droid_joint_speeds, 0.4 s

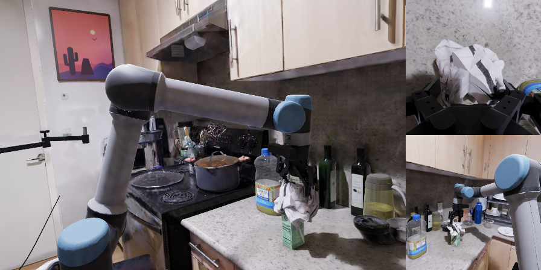R joints -200 -72 86 -103 -85 157, 622 -64 185, 0 9 -100, -4 99 9, 85. Camera 30 -668 473, 42 90 -11, 90 -42 -7

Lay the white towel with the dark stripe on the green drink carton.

[0.01, 0.00, 0.00, 0.00, 0.00, 0.01, 0.00]
